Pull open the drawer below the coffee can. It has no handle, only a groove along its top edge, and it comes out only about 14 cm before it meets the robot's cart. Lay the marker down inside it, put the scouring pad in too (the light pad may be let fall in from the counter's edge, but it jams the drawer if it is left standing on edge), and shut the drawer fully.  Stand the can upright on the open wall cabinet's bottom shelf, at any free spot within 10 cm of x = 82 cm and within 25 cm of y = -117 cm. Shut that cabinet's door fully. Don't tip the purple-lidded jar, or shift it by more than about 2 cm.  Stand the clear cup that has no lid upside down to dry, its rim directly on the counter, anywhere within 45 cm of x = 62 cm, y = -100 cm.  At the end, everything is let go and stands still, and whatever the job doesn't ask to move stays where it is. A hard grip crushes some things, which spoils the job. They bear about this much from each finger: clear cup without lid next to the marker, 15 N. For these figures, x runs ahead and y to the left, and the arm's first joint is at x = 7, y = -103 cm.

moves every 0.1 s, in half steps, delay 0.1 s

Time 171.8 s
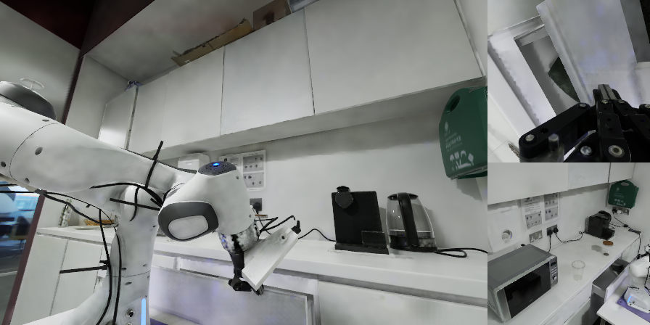C485 R510548390528577557429557459000e380466336

R519544504505500484500e510546480
R528526513503500485500
R531510518501500486500
R531502518498500489500
R535498523495502489500
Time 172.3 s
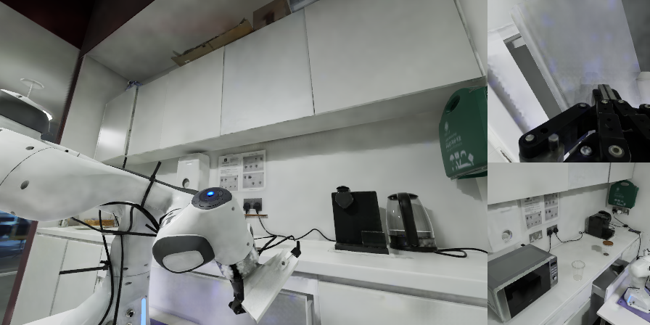C485 R512556393530573562431562461000e383473333

R539496528494502491500
R548494550496504492500
R555494570498504493500
R547492561498504493500
R551492569498502493500
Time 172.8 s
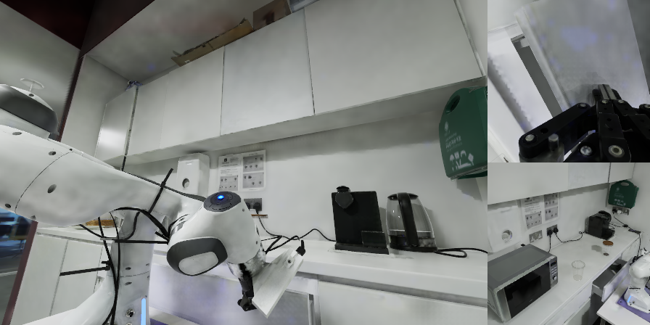C485 R517557400531572561432562461000e392473329

R553492571496504495500
R542492551495504494500
R543494553495504494500e586478491
R542494551495504494500e584478494
R539492545498504493500
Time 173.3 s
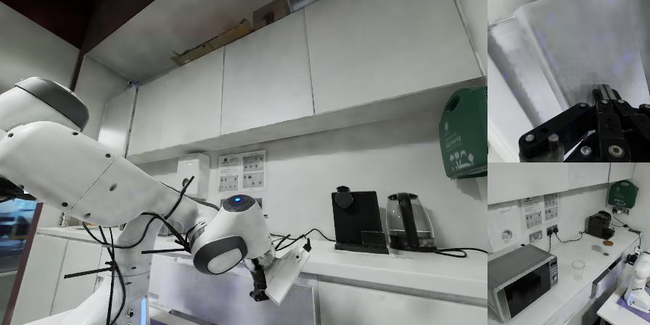C485 R524557413531573561432562460000e408472325

R537490544499504492500
R533490539499504492500
R530490530499502492500
R525488523496502492500
R524488518497502490500e540470509
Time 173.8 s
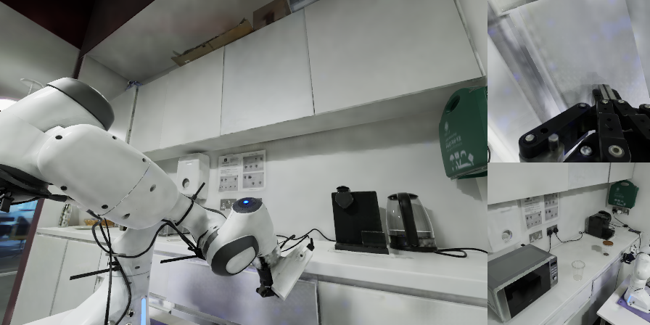C485 R528557421530573561432562461000e420471324

R522486514497504490500
R522486514497504490500
R519486509497504490500
R519486511497502490500
R521486513499502492500
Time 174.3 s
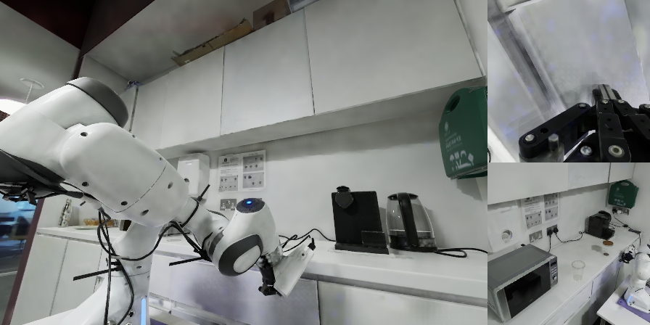C485 R530558424531573561432561461000e425470324

R519484511499502492500
R517484507499502492500
R514482508500502490500
R514482508500502490500
R514480508500502490500
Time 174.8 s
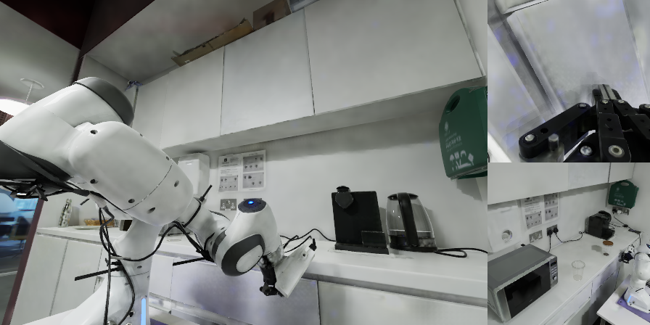C485 R531558424530574560431561460000e427469325

R513480509500502490500
R513480509501502491500
R513480509501500491500
R513480509501500491500
R512480511503500492500
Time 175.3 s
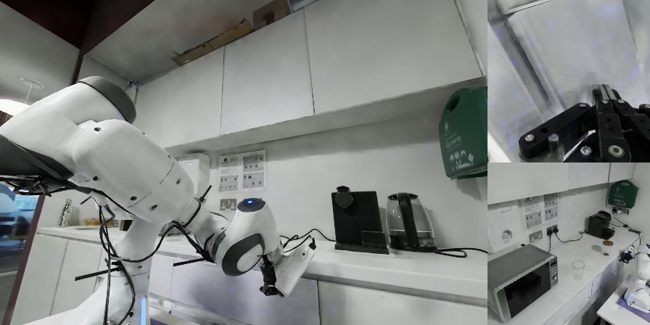C485 R531558424531574559432561460000e428468325

R512480511503500492500
R512482511503502492500
R512482511503502492500
R510482510503502492500
R509482511504500495500
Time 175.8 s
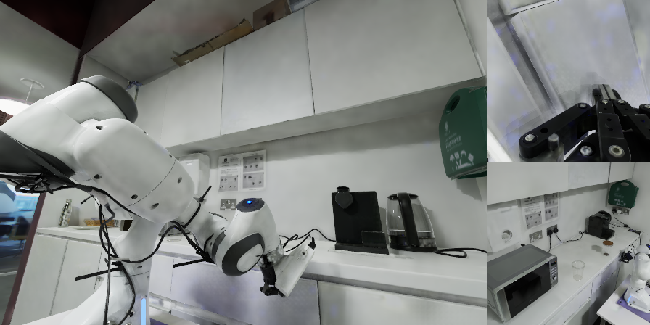C485 R531558424532574559432561460000e428467325

R509482511504500495500
R508482513
R508482513
R498476496
R488470479
R474452454
R459436431
R453406429
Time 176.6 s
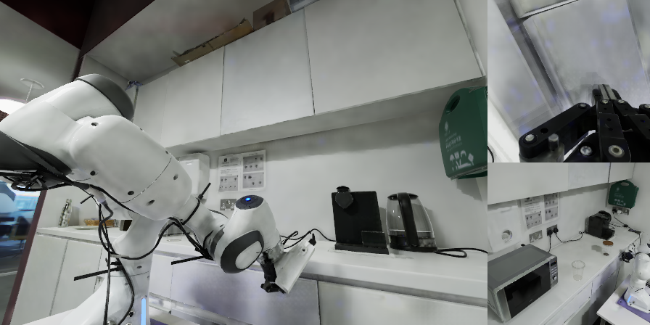C485 R532554422534573559433563461000e424466326

R452376443
R449356468498492499500
R447350488494490501500
R423366511485482507540
R400382526476474512540
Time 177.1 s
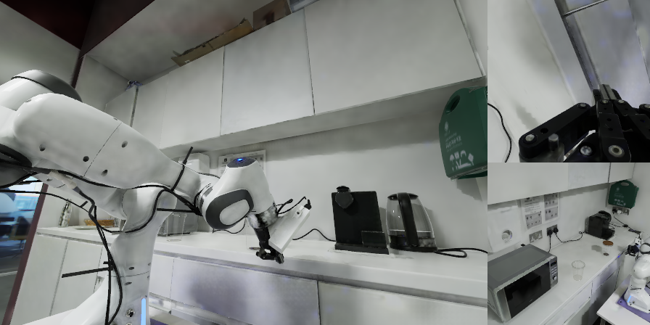C485 R528530414535573558433563461002e402465328

R388414532472472514540
R388440532471474516540
R390460529471478516540
R390470529471478516540
R390474526469480515540
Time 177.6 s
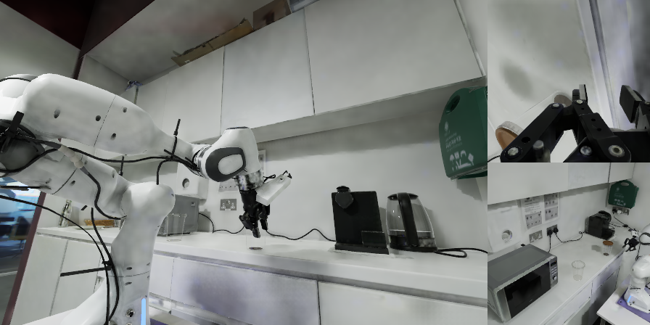C485 R513513422522584549437551441046e395462331

R390474526468480514538
R414486516477486511528e490508500
R414488519476486510519e497508498
R409488523475484511510
R397482529470482510500
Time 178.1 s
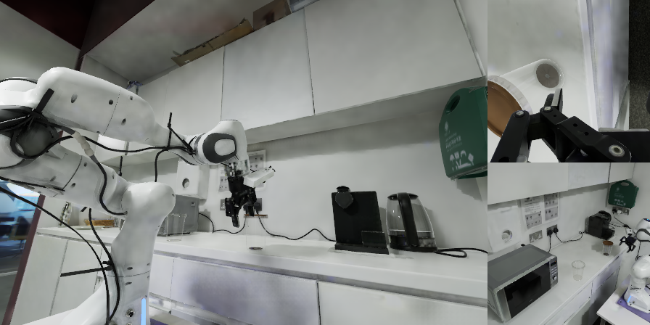C485 R500506428515592537443538428088e395459332

R418490517477486508500
R417492516474486506500
R411494514471486506500
R399490520468484504500
R420498511472488504500
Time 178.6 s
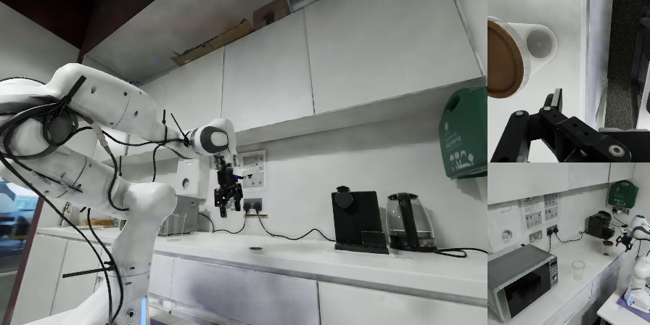C485 R488501436513596525451528418088e399457332

R419500513472488502500
R415502512470488500500e526478504
R405500518466486500500e535466510
R424506509470490500500
R424506509470490498500
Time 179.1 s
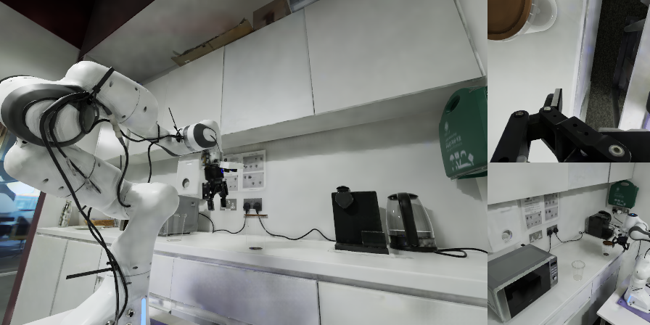C485 R474497443516598514460519410088e405454332

R423506511466490495500
R413502514463488493500
R410500518463486490500
R410500521462486487500
R413498521462486485500
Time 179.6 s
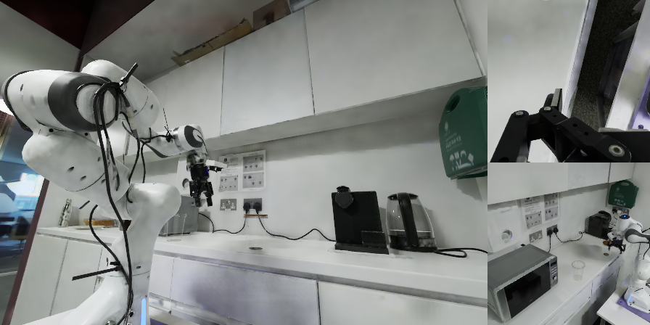C485 R460495451524597504471511405088e412448334

R415500522463488483500
R416502523464488481500
R419504523465488480500
R419506523468488476500
R421508524470488476500
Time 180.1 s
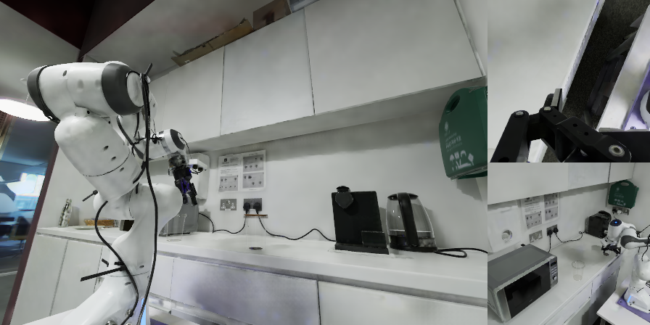C485 R444492460539592497485503401088e417436343

R424508523470490476500e496424586
R425512525473490476500e491426590
R424514526476490472500
R430514525477490474500
R433516528480490470500
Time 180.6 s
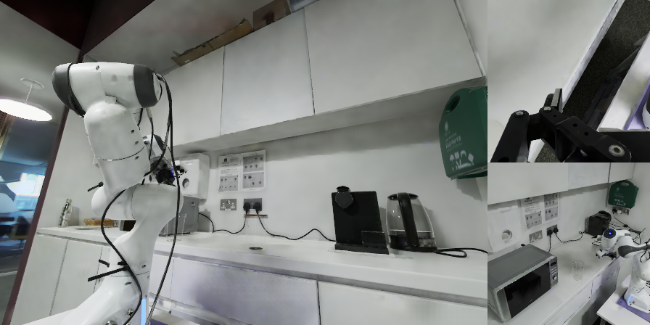C485 R428492470554584498499498400088e418426354

R438516531484488468500
R445516532486490468500
R446520537489488467500
R446522540492486467500
R452524539494486468500
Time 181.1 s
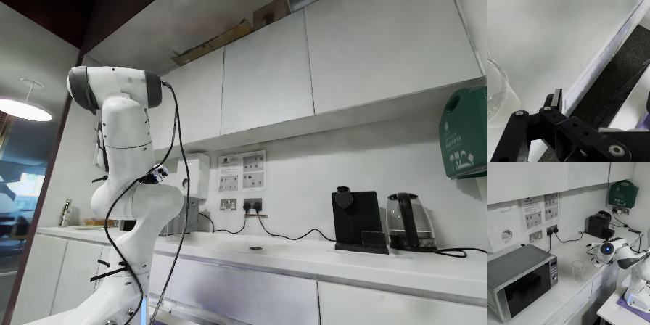C485 R412493478568573505511496401088e414418367

R449528542496486468500
R449532547498484469500
R453532545498486472500
R452536549502484474500
R452538552504484474500
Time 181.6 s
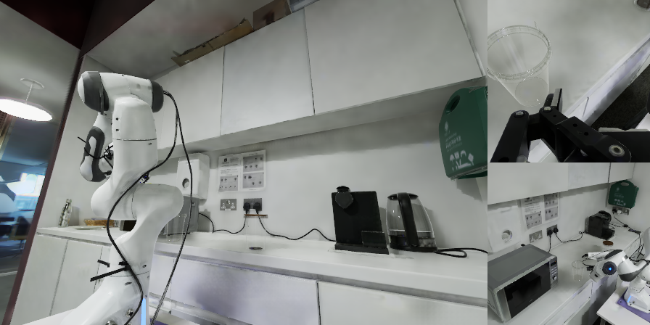C485 R398495486578559520526498403088e409414380

R462538549503486475500
R464544553504486474500
R466548557506486475500
R474548553505488476500
R503558554503494480500
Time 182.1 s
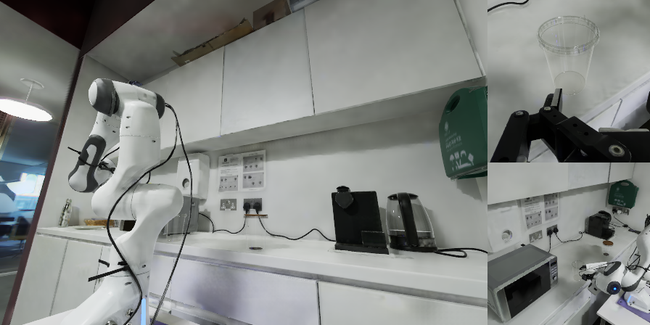C485 R385500496580545539543503410088e405412394

R528564553500498480500
R547564551499502482500
R548552535496506485500
R552544523495510489500
R555534516494510491500
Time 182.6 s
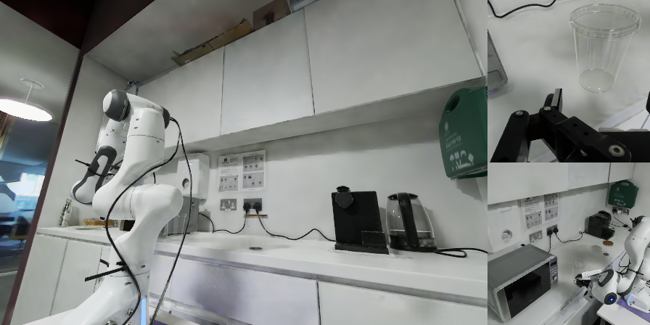C485 R383509506579538548550504413088e403412411

R558526512494510491500
R559524511496510492500
R557524507496510492500
R555524506495510494500
R556526504495510494500
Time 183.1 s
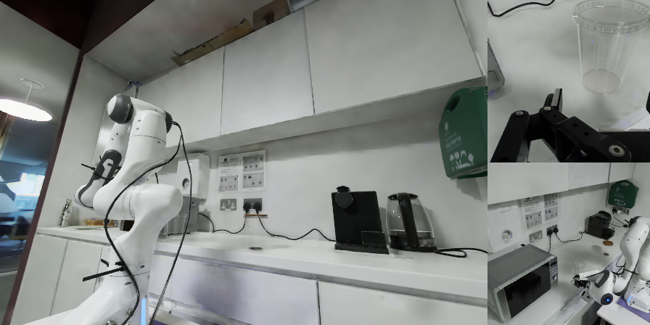C485 R386512509580537547549504413088e403412416

R555526503495508494500
R555526503493508492500
R553526502493508492500
R550522499495508494500
R547520497495508494500
